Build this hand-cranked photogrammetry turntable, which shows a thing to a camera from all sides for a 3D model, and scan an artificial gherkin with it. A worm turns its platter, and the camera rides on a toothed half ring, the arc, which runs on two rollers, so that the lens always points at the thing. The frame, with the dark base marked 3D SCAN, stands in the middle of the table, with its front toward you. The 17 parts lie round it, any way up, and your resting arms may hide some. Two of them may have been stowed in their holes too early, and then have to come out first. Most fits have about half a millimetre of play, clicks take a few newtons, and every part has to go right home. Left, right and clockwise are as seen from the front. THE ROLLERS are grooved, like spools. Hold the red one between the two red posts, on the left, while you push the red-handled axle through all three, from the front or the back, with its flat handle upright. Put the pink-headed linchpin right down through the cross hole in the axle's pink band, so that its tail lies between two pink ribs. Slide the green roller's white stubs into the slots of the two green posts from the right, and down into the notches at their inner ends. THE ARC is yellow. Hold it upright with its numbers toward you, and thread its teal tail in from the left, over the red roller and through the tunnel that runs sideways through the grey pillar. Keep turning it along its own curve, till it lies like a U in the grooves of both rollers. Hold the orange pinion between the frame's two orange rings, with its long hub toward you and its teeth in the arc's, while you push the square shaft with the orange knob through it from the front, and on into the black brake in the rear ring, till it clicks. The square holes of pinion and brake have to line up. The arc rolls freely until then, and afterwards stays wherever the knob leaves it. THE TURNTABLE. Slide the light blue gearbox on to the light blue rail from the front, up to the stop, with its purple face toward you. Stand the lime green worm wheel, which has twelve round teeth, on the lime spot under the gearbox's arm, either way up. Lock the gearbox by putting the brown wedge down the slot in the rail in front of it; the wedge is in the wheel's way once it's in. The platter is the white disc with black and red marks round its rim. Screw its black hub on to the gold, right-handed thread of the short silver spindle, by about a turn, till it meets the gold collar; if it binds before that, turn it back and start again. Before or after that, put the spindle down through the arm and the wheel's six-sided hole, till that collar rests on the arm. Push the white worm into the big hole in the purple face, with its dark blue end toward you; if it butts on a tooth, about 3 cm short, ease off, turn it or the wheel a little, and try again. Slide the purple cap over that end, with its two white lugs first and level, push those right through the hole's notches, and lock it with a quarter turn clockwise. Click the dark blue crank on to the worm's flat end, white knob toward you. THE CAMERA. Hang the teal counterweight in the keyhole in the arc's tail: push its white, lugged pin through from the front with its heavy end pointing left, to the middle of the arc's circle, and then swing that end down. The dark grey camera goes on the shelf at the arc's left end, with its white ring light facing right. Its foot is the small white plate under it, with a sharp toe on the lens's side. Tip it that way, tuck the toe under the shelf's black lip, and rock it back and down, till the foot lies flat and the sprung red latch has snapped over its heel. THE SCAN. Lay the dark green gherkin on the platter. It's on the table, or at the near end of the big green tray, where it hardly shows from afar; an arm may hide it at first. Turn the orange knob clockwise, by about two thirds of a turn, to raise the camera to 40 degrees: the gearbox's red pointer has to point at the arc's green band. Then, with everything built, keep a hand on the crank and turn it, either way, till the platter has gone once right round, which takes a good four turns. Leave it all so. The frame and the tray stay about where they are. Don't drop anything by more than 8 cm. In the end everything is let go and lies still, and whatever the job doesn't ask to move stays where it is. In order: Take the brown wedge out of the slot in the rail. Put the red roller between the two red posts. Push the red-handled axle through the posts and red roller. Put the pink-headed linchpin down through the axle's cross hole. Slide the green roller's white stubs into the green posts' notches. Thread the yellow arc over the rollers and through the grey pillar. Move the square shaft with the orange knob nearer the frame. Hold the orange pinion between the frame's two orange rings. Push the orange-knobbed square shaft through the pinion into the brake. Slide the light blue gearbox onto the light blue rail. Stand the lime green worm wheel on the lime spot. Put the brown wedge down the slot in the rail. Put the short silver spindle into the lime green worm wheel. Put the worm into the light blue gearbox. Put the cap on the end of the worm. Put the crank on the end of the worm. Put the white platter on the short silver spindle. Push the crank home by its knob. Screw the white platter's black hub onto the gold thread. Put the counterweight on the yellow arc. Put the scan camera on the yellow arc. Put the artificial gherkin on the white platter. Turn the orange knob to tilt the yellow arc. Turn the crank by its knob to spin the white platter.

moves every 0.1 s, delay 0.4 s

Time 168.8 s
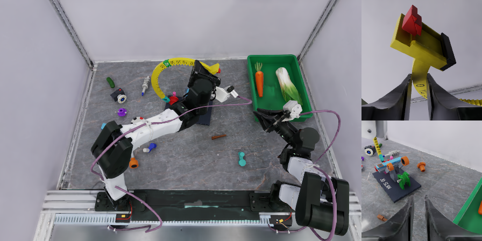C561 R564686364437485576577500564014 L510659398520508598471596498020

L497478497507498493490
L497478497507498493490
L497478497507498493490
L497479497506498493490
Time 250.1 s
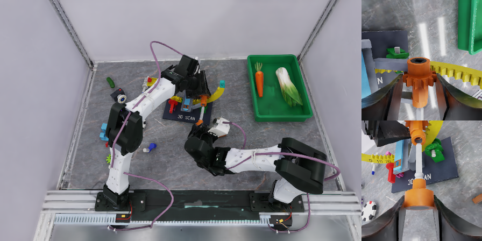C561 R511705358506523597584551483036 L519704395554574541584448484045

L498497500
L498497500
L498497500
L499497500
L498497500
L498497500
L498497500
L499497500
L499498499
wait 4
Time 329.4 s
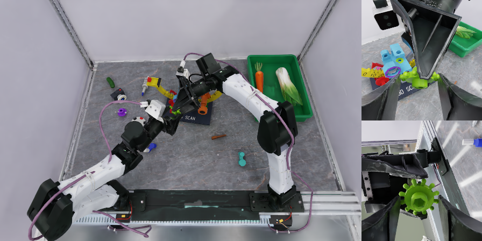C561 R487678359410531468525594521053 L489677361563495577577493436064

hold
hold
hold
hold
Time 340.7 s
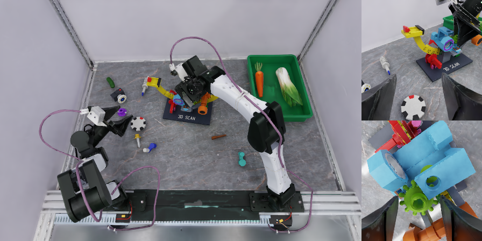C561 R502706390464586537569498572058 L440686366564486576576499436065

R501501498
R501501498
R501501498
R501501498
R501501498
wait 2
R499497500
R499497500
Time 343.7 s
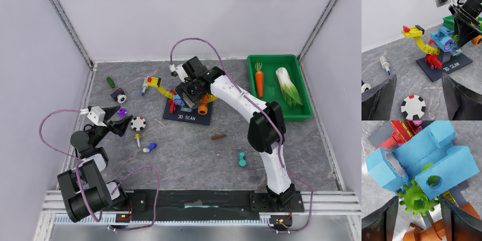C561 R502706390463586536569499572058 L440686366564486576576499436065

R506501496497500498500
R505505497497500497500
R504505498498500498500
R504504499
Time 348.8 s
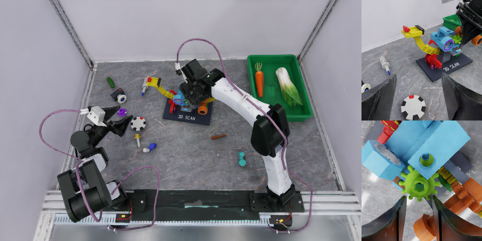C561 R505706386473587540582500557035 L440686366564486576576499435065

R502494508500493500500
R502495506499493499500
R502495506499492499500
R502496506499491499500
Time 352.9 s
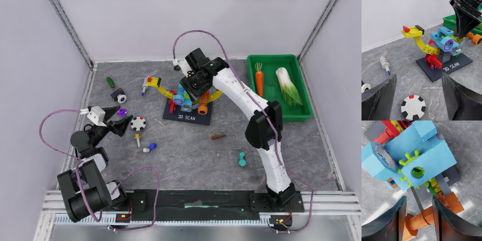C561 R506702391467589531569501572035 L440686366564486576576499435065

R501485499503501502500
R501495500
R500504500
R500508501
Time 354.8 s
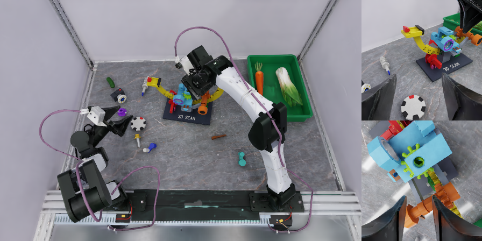C561 R507698390466588533570500572035 L440686366564486576576499435065

R497498501501499500500
R494499502
R492500502501498500500
R491501503
R491501504
R493498503
R492498503
R492499503501497501500
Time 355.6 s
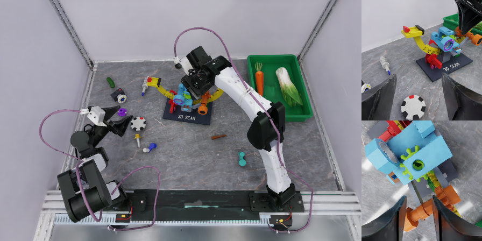C561 R507699391466588533570500572035 L440686366564486576576499435065

R492498502502497501500
R493501501
R493502500
R493502500
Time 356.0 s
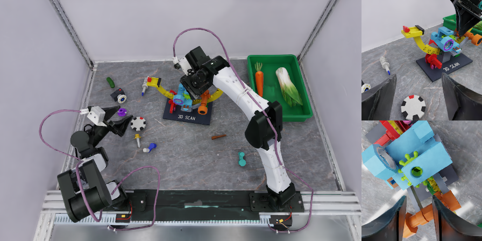C561 R506700393466588533570500572035 L440686366564486576576499435065

R494505498
R495508497
R496508497
R495506497
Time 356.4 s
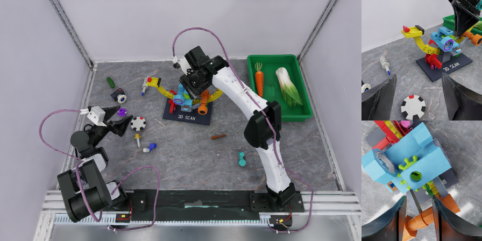C561 R505701394465587534570500571035 L440686366564486576576499435065

R495504497
R496504497
R497504496
R497506496
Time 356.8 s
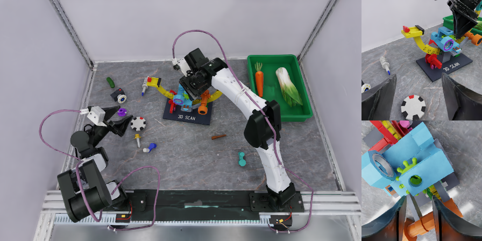C561 R505703394466588534570500572035 L440686366564486576576499435065

R496506498500499499500
R495505499500500499500
R495505499
R495505499
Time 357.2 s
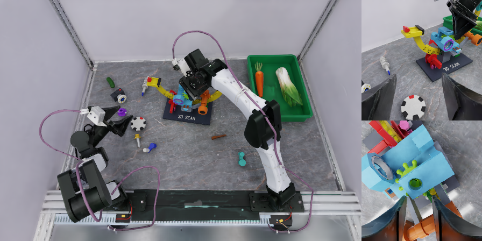C561 R505704394465587535570500572035 L440686366564486576576499435065

R495505500
R495505499
R495505499
R495505500
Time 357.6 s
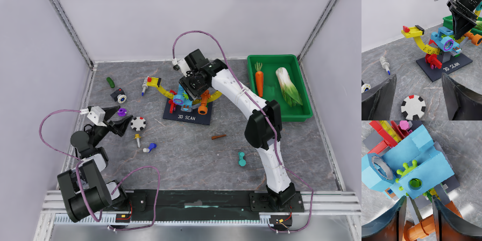C561 R504704394465587535570500571035 L440686366564486576576499435065

R495505500
R496505499
R497505500
R498505500
R498505500
R500505502
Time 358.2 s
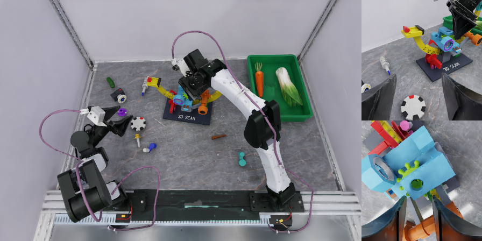C561 R504704394465587535570499571035 L440686366564486576576499435065

R502505504
R502505504
R502506505
R502506505
R502505505
R501505505
R501505505
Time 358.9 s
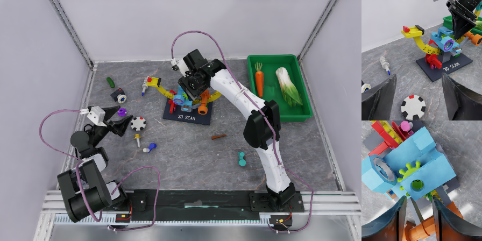C561 R504704394466587535570499571035 L440686366564486576576499435065

R501505504
R502505505
R502506505
R502506505
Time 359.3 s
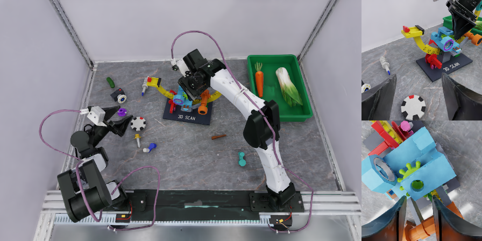C561 R504704394466587535570499571035 L440686366564486576576499435065

R503505502
R504505499
R505505497
R506504494
R510498493
R513491492
R515482491
R516472489
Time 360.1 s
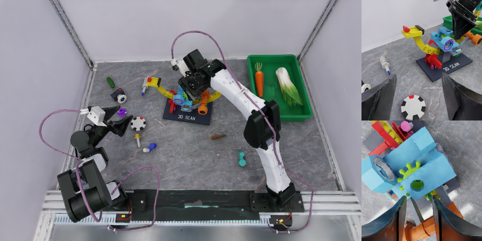C561 R504704394465587536570499571035 L440686366564486576576499435065

R515472488
R511472490
R510477493
R509479493
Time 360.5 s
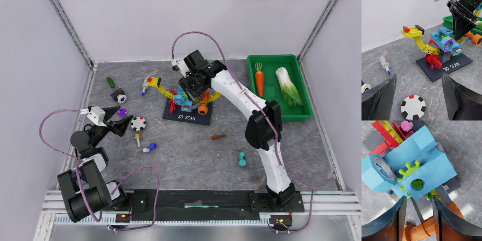C561 R504704393466587535570499571035 L440686366564486576576499435065

R508479495
R508478496
R507478497
R505478498502500502500
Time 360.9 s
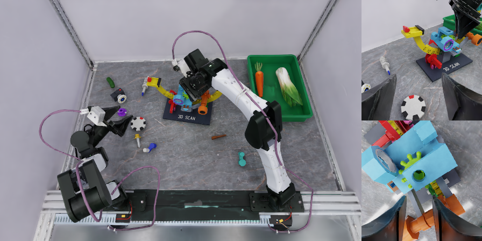C561 R505703392467588533570500571035 L440686366564486576576499435065

R504481500502500503500
R502488501
R502499500
R500506499
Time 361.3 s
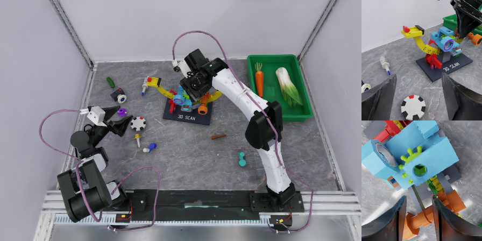C561 R507700390467589533570499572035 L440686366564486576576499435065

R498508499
R498508499
R498508499
R499507499
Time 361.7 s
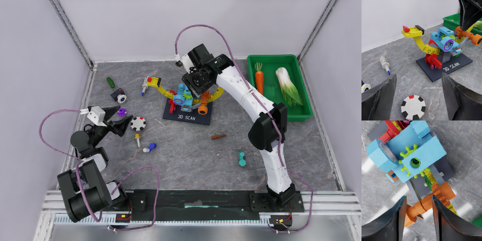C561 R508695391465587536570499571035 L440686366564486576576499435065

R499507500
R499507500
R499507500
R499507500
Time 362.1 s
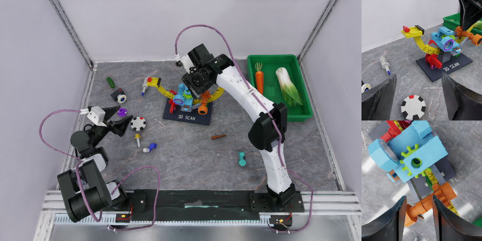C561 R508695391465587535570500571035 L440686366564486576576499435065

R499507500
R499507500
R499505500
R499503500
R500501499
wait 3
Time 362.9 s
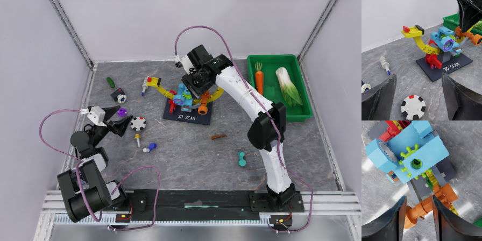C561 R507697391466588534570500571035 L440686366564486576576499435065

R500498500
R500498500
R500497501
R499497501
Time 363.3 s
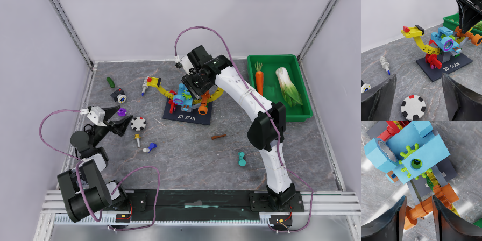C561 R508698391466588533570500571035 L440686366564486576576499435065

R499496501
R499497501
R493475493506500500510
R487454485511499501510
R484449473513497497507
R483447462513495495500
R489453461512495493500
R498474462507494488500
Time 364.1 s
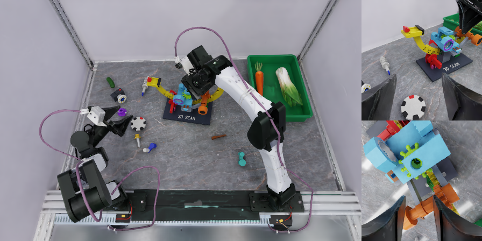C561 R507697390467588534570499572045 L440686366564486576576499435065

R504493464504493483500
R508509466501491479500
R510518466500488476500
R515526469499487475500
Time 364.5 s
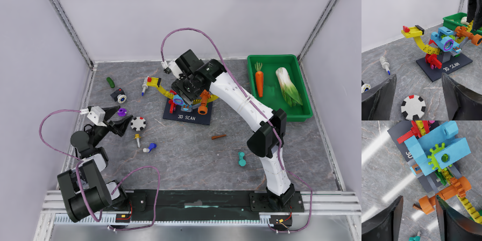C561 R499687378468586539562488577045 L440686366564486576576499435065

R519531472497486474500
R521531476497485474500
R521528479497484475500
R522530481496483475500
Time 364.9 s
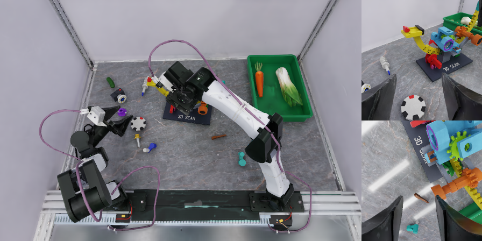C561 R498691368479591536551479584045 L440686366564486576576499435065

R523532482494482475500
R526534484493482475500
R527535486492481475500
R531536489491480475500
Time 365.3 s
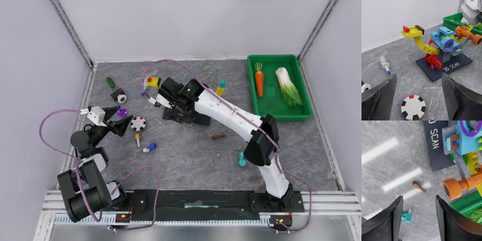C561 R502700361493595530533474591045 L440686366564486576576499435065

R533535492490480477500
R534533495489480479500
R532529499489481482500
R526524501491483486500
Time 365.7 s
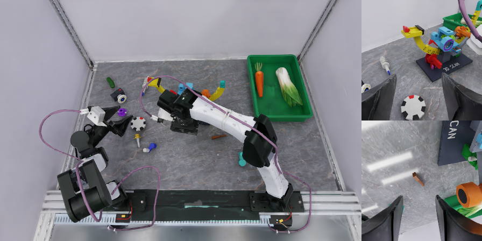C561 R508710356507597522513477596045 L440686366564486576576499435065

R523520505492486489500
R522517506493489492500
R519514506493491494500
R517513504493492494500
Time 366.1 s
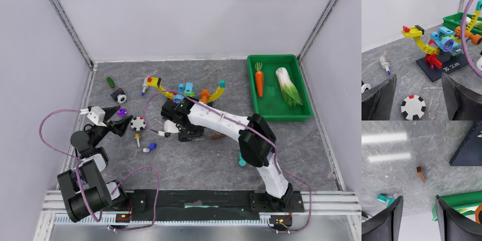C561 R515718354518597515493487599045 L440686366564486576576499435065

R515510502494493495500
R514510501494493495500
R515511500493494495500
R515509501494495496500
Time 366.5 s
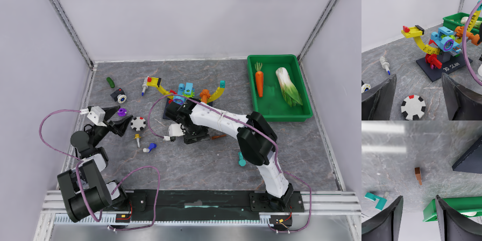C561 R519722356521597512484491598045 L440686366564486576576499435065

R513507500495496496500
R511506498495497496500
R508503498496498496500
R508503498497499497500
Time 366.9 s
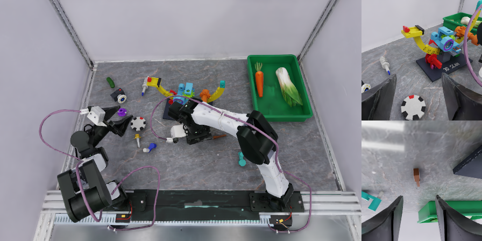C561 R521724357521597510478495597045 L440686366564486576576499435065

R508503498497499497500
R508503498497499497500
R508502497497500497500
R507502497498500497500
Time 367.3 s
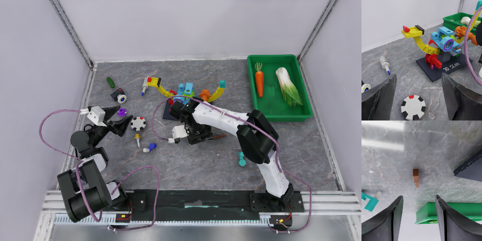C561 R522725357522597509476496597045 L440686366564486576576499435065

R506502496498500497500
R504501496498500497500
R503500498
hold
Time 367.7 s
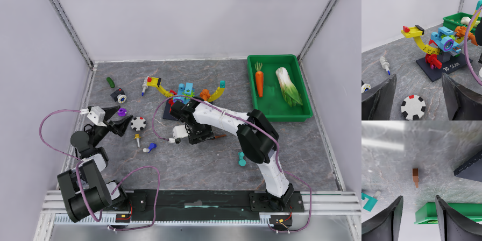C561 R523725357522597508476497597045 L440686366564486576576499435065

hold
R499499501
R498498502
R498499502
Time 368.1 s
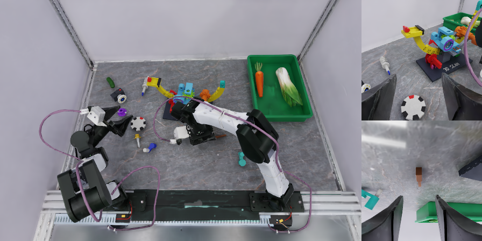C561 R524726356525597506476500597045 L440686366564486576576499435065

R498499502
R498498502
R498499502
R498499502
R498499502
R498499501
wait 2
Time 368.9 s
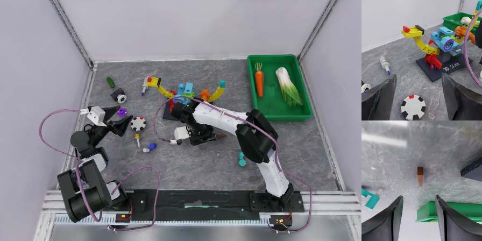C561 R524725356525597506476500597045 L440686366564486576576499435065

hold
hold
R501509500500500500485
R502515500500500499485
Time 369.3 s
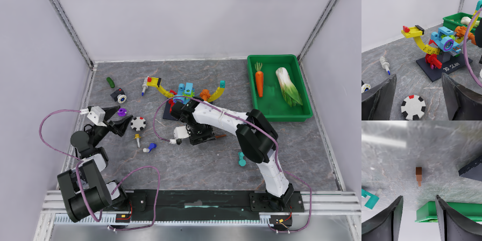C561 R524725356524597506476500597045 L440686366564486576576499435065

R503518500500500499489
R505521500
R506520500
R506517501
R505513501
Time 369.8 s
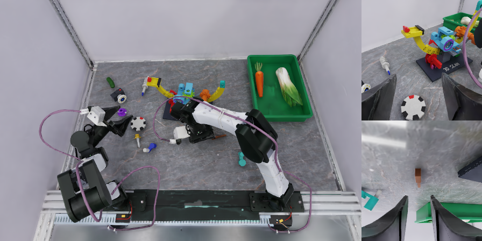C561 R524727356524597507476500597030 L440686366564486576576499435065

R506513501
R506513501
R507515501
R507515501
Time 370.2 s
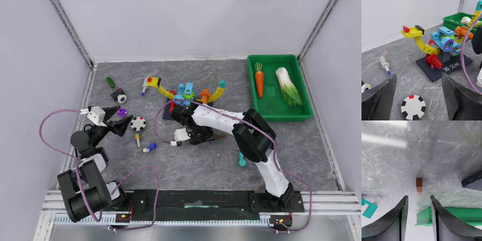C561 R524731356525597506476500597030 L440686366564486576576499435065

R506513501
R506510500
R505507500
R505506500
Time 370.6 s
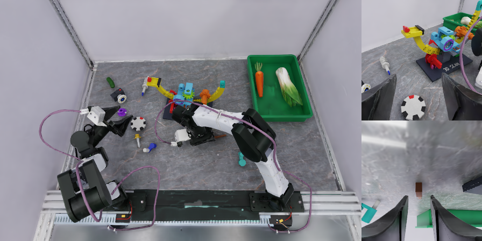C561 R525733356525597506477499597030 L440686366564486576576499435065

R506505500
R506505500
R505504500
R503502500
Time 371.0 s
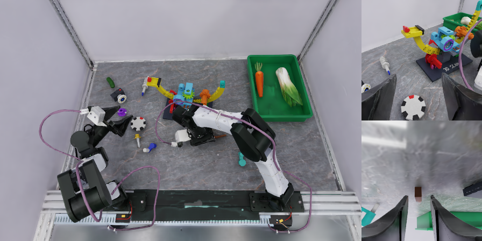C561 R525734357524597507477499597030 L440686366564486576576499435065

hold
hold
hold
R500499500500500500470
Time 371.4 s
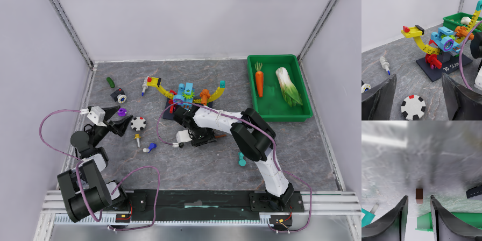C561 R526735357525597506476500597030 L440686366564486576576499435065

R500499500500500500470
R500499500500500500482
R499500499499500501492
R499500499499500501492
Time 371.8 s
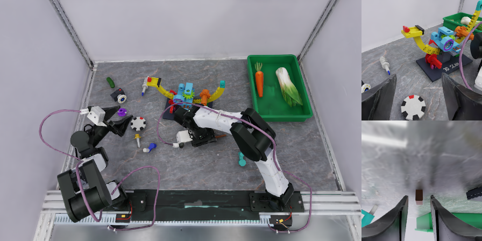C561 R526736357525597506476500597019 L440686366564486576576499435065

R499500499499500501492
hold
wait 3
R500488499
R500475499
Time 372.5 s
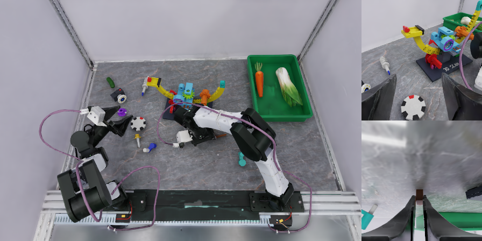C561 R526736357525596507476500597009 L440686366564486576576499435065

R500454504505505503492
R499434510510509507492
R499422513516514511492
R503418512519518512492
R506426508519519510492
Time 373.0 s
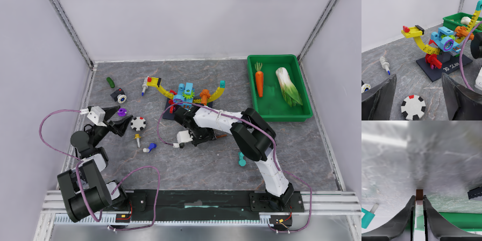C561 R527734356526596505476502597009 L440686366564486576576499435065

R508436506519520508492
R508445505519521508492
R507448504520521508492
R505449505522522509492
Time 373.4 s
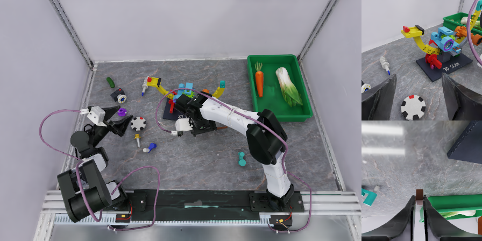C561 R526714360515598516489486598009 L440686366564486576576499435065

R503450507523522511492
R502453507524522512492
R501456508524522512492
R498459509524521513492
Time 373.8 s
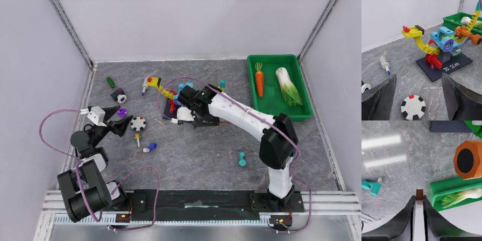C561 R528702361513595527506472596009 L440686366564486576576499435065

R494461511525521514492
R489463512526520516492
R487463512527520517492
R486464513527520519492
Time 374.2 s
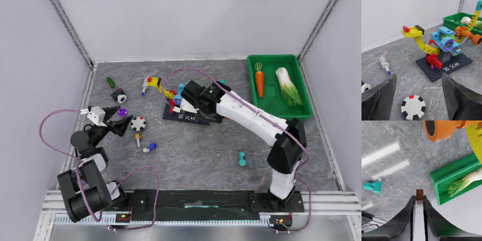C561 R530693362513591539526459587009 L440686366564486576576499435065

R486466513527521519492
R485469514526520520492
R484472514526520519492
R483475514525520520492
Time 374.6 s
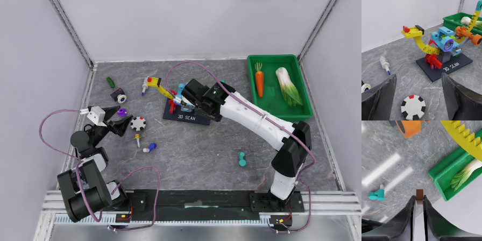C561 R529688363512585551544449574009 L440686366564486576576499435065

R482476514525520520492
R481477514525519522492
R480477514526519522492
R479477515526519523492
